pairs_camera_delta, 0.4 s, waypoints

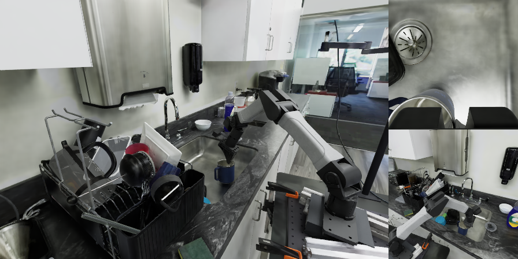R 189 174 1010, -35 81 47, 57 -22 79, 4. Camera 620, -1 -94 -35

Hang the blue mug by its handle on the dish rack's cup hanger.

position x=-34 y=-141 z=-122 rotation rx=-2.3 ry=-6.4 rz=+8.9 grip=-4
